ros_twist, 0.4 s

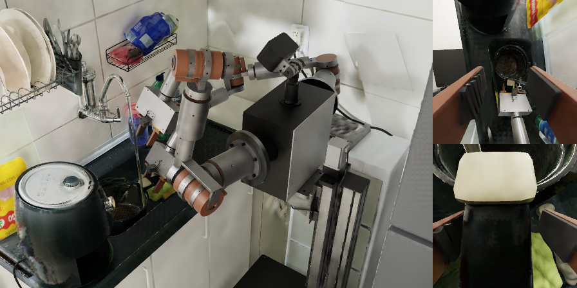R 380 231 -12, 19 58 -79, 95 -30 1, 72. L 289 325 287, 28 38 -88, 96 -15 24, 45. Camera -672 1269 1168, 48 -67 -56, -81 -59 0

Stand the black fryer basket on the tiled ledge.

right_twist: {linear: {x: -0.002, y: 0.013, z: -0.021}, angular: {x: 0.00, y: 0.01, z: 0.00}}
right_gripper: {position: 0.072}
left_twist: {linear: {x: 0.000, y: 0.000, z: 0.000}, angular: {x: 0.00, y: 0.00, z: 0.00}}
left_gripper: {position: 0.044}
